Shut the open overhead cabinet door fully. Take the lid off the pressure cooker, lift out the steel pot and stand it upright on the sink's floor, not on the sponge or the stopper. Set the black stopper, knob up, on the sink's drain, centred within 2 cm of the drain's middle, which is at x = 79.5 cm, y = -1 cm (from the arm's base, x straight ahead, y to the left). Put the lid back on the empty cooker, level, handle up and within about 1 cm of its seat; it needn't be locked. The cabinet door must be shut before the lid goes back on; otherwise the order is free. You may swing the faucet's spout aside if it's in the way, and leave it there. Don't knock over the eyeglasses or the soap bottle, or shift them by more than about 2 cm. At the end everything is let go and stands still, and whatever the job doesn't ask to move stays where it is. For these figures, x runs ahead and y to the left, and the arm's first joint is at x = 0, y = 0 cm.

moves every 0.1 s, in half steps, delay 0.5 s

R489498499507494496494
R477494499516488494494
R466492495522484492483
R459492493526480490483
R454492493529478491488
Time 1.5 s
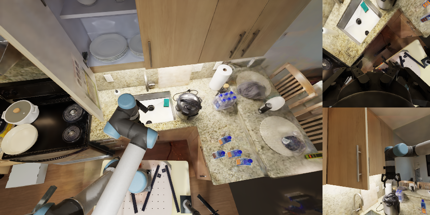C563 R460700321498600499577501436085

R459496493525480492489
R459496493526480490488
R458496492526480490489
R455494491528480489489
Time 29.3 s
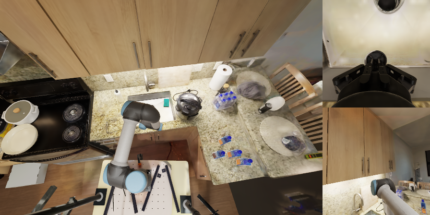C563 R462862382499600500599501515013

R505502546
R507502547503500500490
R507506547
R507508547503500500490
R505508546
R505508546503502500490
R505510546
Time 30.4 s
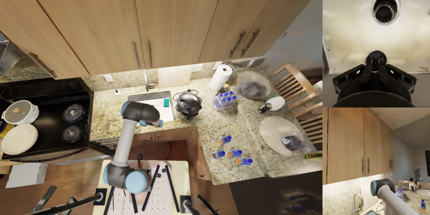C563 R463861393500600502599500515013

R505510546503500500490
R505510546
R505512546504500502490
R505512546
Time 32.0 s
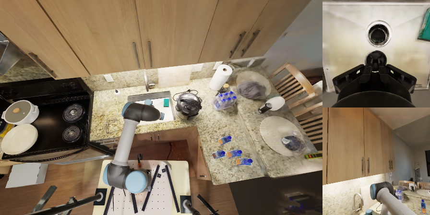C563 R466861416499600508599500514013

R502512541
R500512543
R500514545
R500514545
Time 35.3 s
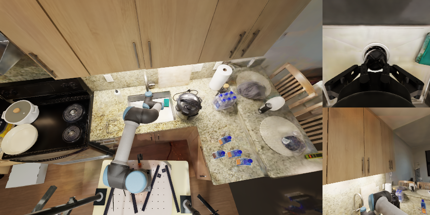C563 R465867438500600499599500515040

R510462475513500502509
R512462471510500502509
R512464474508500501509
R510464472506500500508
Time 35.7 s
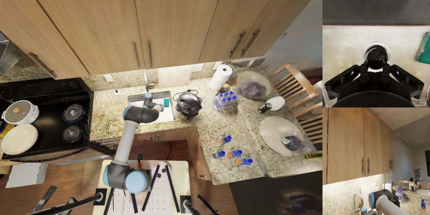C563 R465865436499600507599500515040

R512464471506500500507
R511462470506502500507
R510466472506502500507
R512464471506502500507
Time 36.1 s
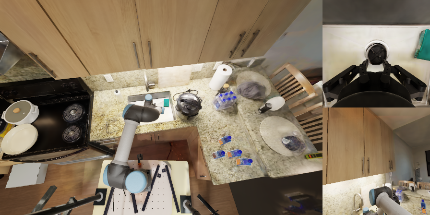C563 R465862432498599512599500515049

R512464471506500500506
R512464468506500500506
R512466474506500500506
R510472481
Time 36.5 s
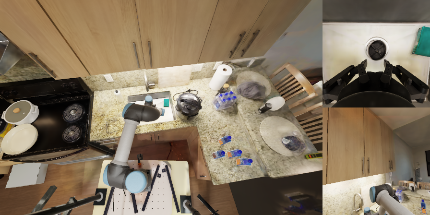C563 R466859428498599514599500515056

R508478491
R506482498
R507486502
R507488505
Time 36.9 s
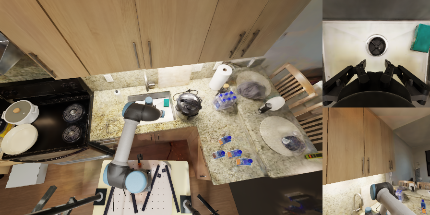C563 R466856424498599515599500515062

R507488505
R505488506
R504492505
R503494503
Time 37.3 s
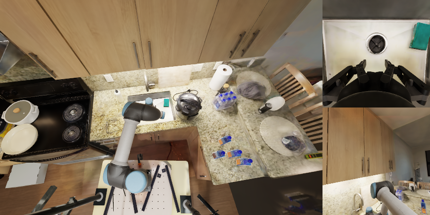C563 R467855422498599516599500514062

hold
hold
hold
hold
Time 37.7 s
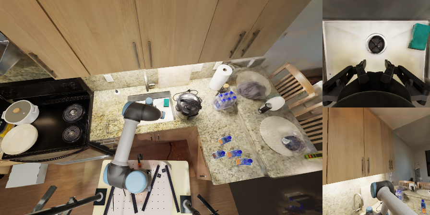C563 R467854423498599517599500514062

hold
hold
hold
hold
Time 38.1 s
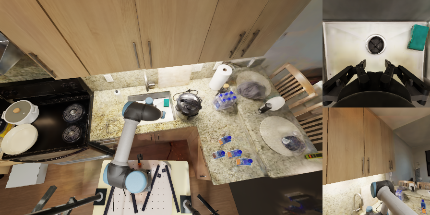C563 R468853423498598517599500515062

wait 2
R503496500
R517480504499494498500
R539452508497488497500
R567414516496480495500
R595376518495472494500
R622338515495466491500
R645306508494458490500
R663278495491452489500
R631322492492462491500
R638306478492458491500
R643290460491454492500
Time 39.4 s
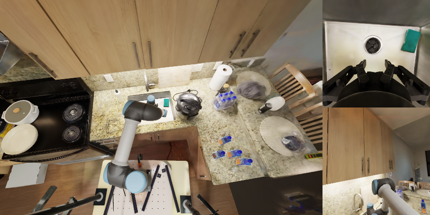C563 R476843425498599515597498523062

R614332464493464495500
R624308447492458494500
R628292428492454494500
R602332437493464495500
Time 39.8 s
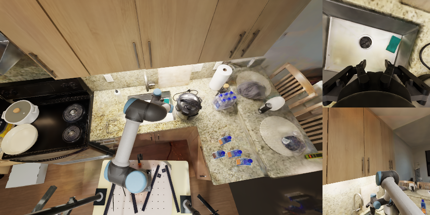C563 R493819425500599512591495541062

R607314419492458497500
R606304402492456497500
R607290385490452498500
R583332403493462498500
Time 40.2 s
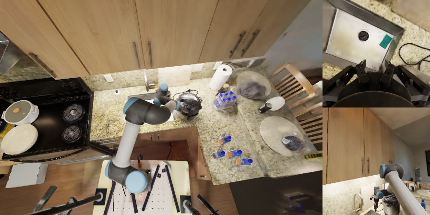C563 R508797420500600508583495556062

R575334397492460499500
R565344392493462501500
R558346388493462501500
R550358390493464501500
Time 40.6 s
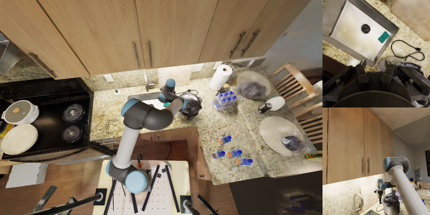C563 R521774410501600505571496570062

R539380405496470501500
R526412427496478501500
R516442451497486500500
R509466471498492501500
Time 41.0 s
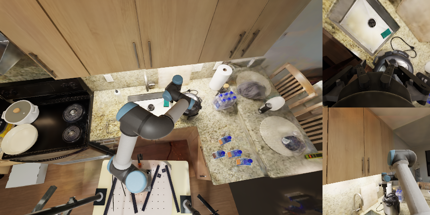C563 R530754398500600502558498581062

R504482483
R502490490
R502494493
R502496496
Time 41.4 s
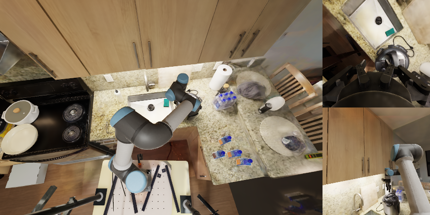C563 R535741387500600500548500588062

R502498496
hold
hold
hold
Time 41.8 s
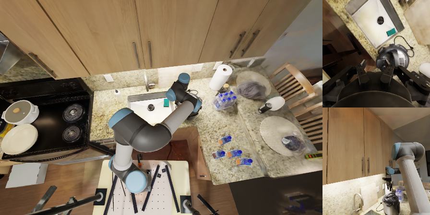C563 R535739386499600500547501588062

hold
hold
R513504512502498499500
R550516539502490499500
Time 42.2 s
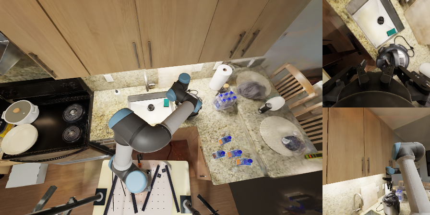C563 R535739385499600500547501588062

R597534572502482499500
R646556600500472500500
R677576614500466500500
R678588610499466498500
R650580586499472498500
R605562559500480500500
R564542534498488501500
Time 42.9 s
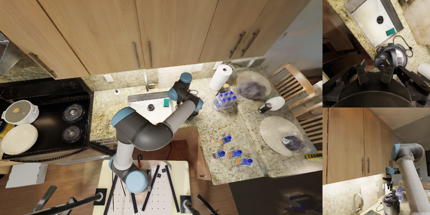C563 R542741390500600500543500590062

R534526518498494501500
R516516510
R508512506
R505510503
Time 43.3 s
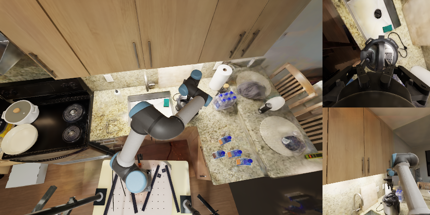C563 R562749402500600500530500595062

R503508503
R501506502
hold
hold
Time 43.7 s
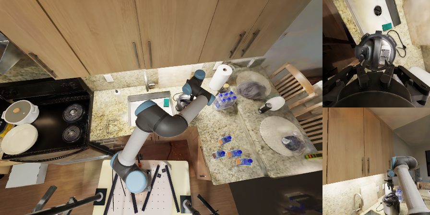C563 R566752404500600500528500596062

hold
hold
hold
hold
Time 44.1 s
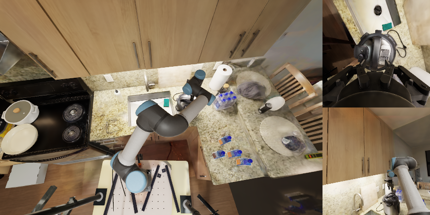C563 R566753405499600499528501596062

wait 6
R500496500
R500508500
R498518501
R498528501502502499500
R498534501
R498532501
R497534500498504501500
R497536500
R496536501
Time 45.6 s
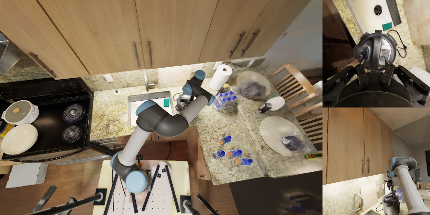C563 R566754405500600500528500596062

R496538501
R496536501
R496536501498502501500
R497534500
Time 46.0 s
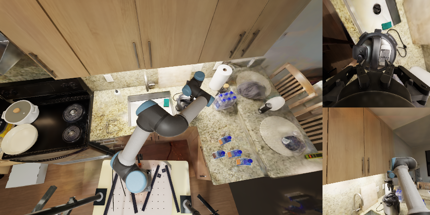C563 R567756405500600500529500596062

R497532500
R497530500
R497528500
R496528501
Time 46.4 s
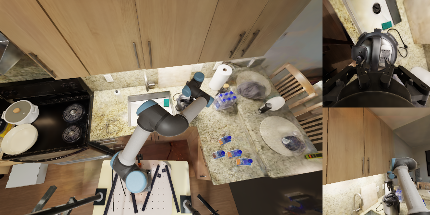C563 R566759405500600500530500595062

R496526501
R494524500498502501500
R496524498
R496522498
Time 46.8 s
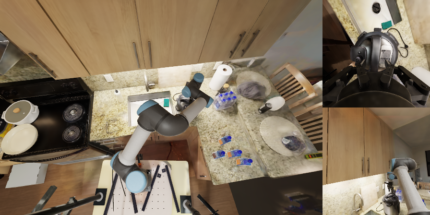C563 R566761405500600500531500595062

R497522500
R497522500
R497522500
R497522500
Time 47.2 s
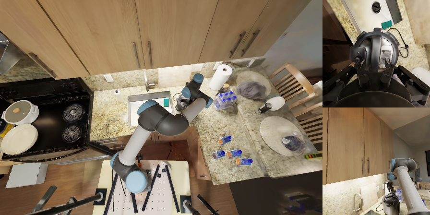C563 R566762405500600500531500595062

R497522500
R497524500
R496524498
R496522498
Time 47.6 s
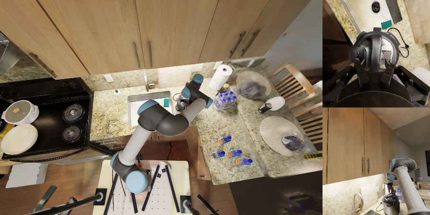C563 R566763405500600500532500595062

R496520498
R497518500
R497516500
R497514500
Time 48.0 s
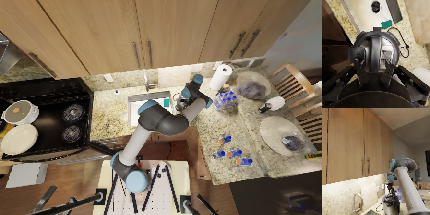C563 R566764405500600500532500595062

R497510500
R498506501
hold
hold
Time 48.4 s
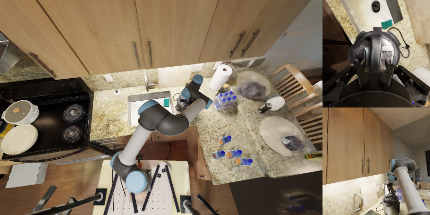C563 R566766405500600500532500595062

R501496502
R501494502
R501494502
R501494502
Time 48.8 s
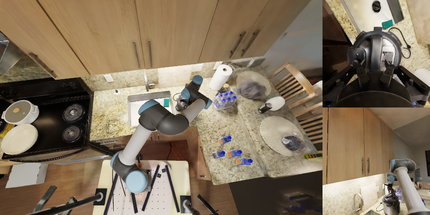C563 R566767405499600499532501595062

R501494502
R500496500
R500496500
hold
R500496500500502500460
R500496500500502500460
R500496500500502500460
hold
R500498500500500500460
R500498500500500500466
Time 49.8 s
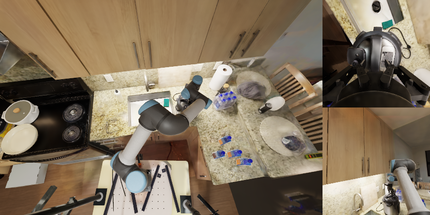C563 R566767405499600499532501595062

R500500500500500500473
R500500500502500499473
R500500500502500499473
hold
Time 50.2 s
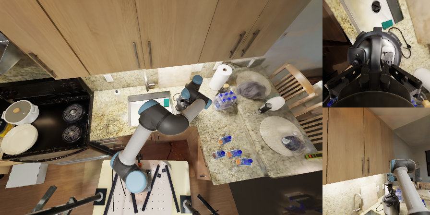C563 R566767405499600499532501595028

R500500500
hold
hold
R503500500500492500490
R503500500500484500490
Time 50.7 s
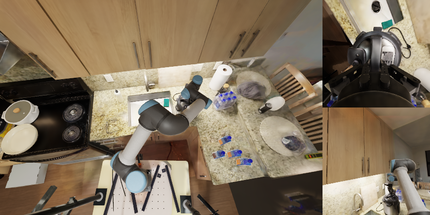C563 R566767405500600500532500595028

R503500500498466501490
R503500500498450501490
R503500500500434500490
R503500500500420500490
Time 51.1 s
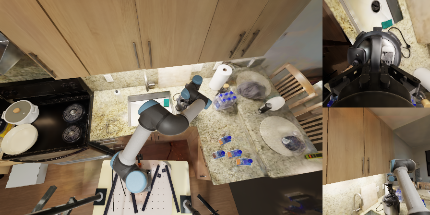C563 R566767405500600500532500595028

R503502500500416500490
R503502500500416500490
R503502500500430500490
R503502500500442500490
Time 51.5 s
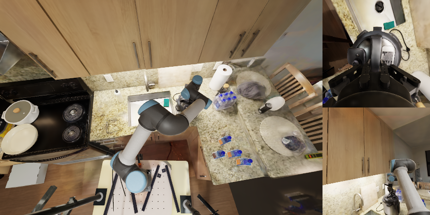C563 R566767405500600500518500598028

R503494500500462500490
R501486502500476500490
R501478502500488500490
R501470502
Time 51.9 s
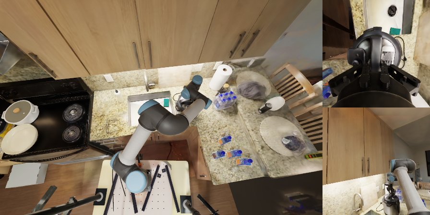C563 R566767405500600500483500599028

R501462502
R501454502
R501452502
R503448503
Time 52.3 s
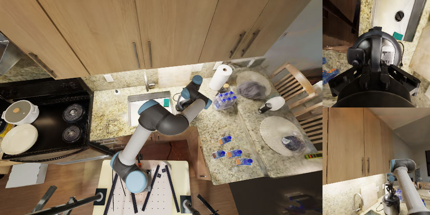C563 R566766405500600500468500595028

R503448503
R503446503
R503454503
R501466502
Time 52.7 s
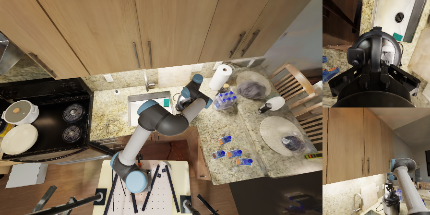C563 R566762405500600500467500595028

R501476502
R501484502
R501490502
R501492502
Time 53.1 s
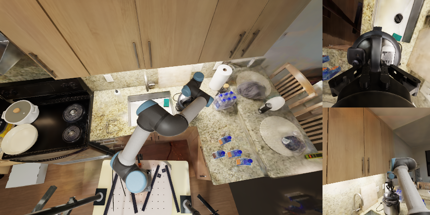C563 R566757405500600500467500595028

R501494502
R501496502
hold
hold
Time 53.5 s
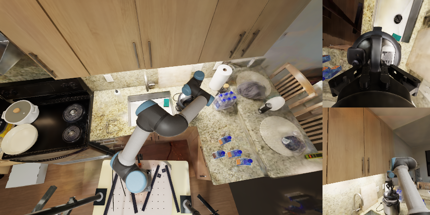C563 R566755405500600500467500595028

hold
hold
hold
R530502482500510500490
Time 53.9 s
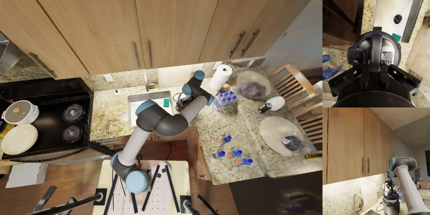C563 R566754405500600500467500594028

R602506432500538500490
R694510357500574500490
R682510365500570500490
R740514300498596501490
R683514339498574501490
R714518286498592501490
R661518332498570501490
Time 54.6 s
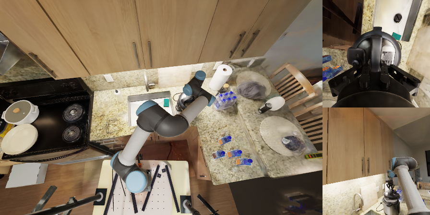C563 R572754401500600500475500597028

R669520304498578501490
R643520324498568501490
R605520365500552503490
R567520407500534503490
